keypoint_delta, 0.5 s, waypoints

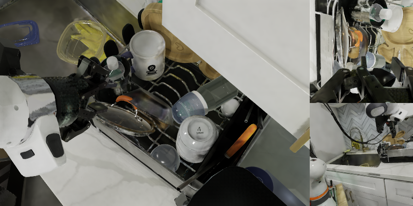R -87 526 284, 43 76 49, 38 -64 66, 45. Camera 780, 0 89 46, 100 0 0

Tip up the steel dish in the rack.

R583542548471522431493550449
